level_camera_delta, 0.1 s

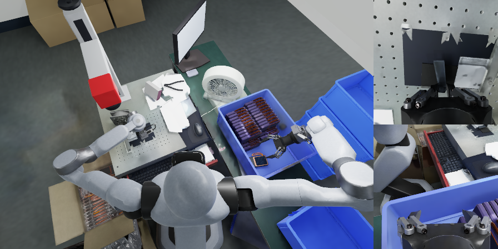R 396 1024 376, -65 75 -10, -15 0 99, 85. L -331 1183 593, -21 92 34, -85 0 -52, 17. Camera 1214, -1 89 46, 100 1 0

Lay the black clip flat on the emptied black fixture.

R500500500500500500501 L496505499499500500484
